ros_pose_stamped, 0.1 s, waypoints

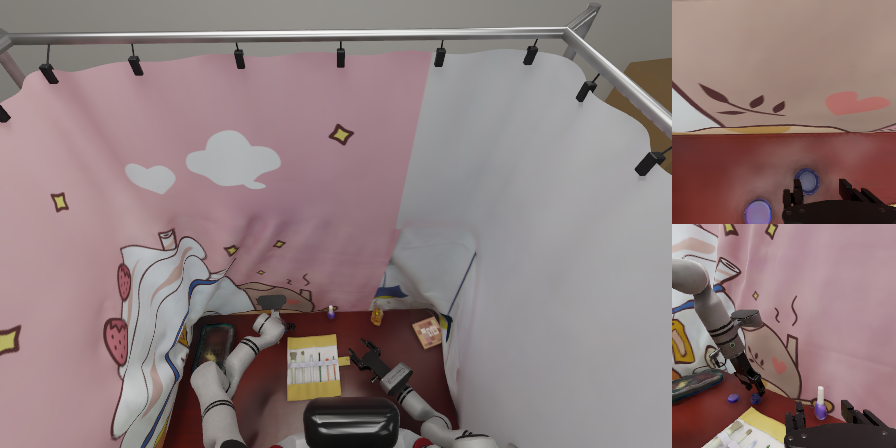R 358 -53 178, 77 60 -21, 61 -79 0, 47. L 489 215 52, 38 -2 -92, -1 -100 2, 47. Camera -56 33 1316, 64 -2 -77, -3 -100 0
right_pose: {position: {x: 0.3578, y: -0.0533, z: 0.1784}, orientation: {x: -0.735, y: -0.252, z: -0.596, w: 0.204}}
right_gripper: {position: 0.0469}
left_pose: {position: {x: 0.4894, y: 0.2151, z: 0.0524}, orientation: {x: 0.981, y: -0.003, z: 0.196, w: 0.011}}
left_gripper: {position: 0.0468}

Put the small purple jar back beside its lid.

right_pose: {position: {x: 0.3574, y: -0.0525, z: 0.1777}, orientation: {x: -0.735, y: -0.252, z: -0.596, w: 0.204}}
right_gripper: {position: 0.0476}
left_pose: {position: {x: 0.4141, y: 0.2245, z: 0.0940}, orientation: {x: 0.981, y: -0.003, z: 0.196, w: 0.003}}
left_gripper: {position: 0.0477}
